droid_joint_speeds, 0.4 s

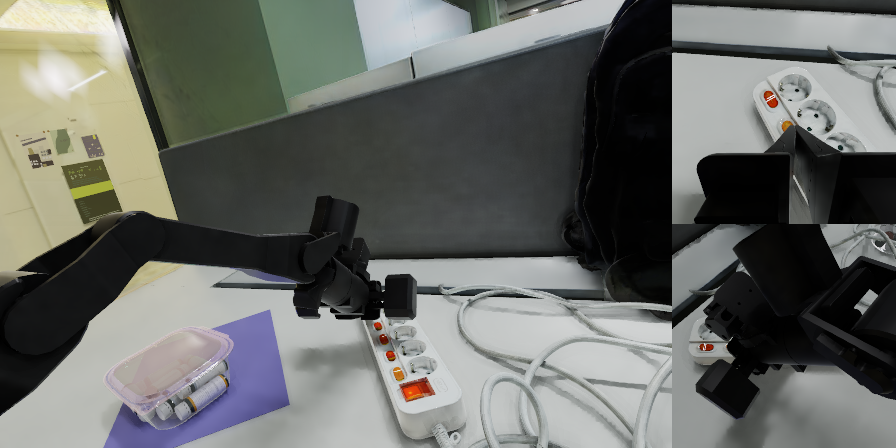R joints -4 147 119 -15 -8 -7, 657 -27 49, 72 8 -69, 11 -99 0, 0. Camera 157 -328 351, 81 53 -24, 49 -84 -23

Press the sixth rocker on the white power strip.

[0.06, 0.08, 0.27, -0.01, 0.01, 0.07, 1.00]
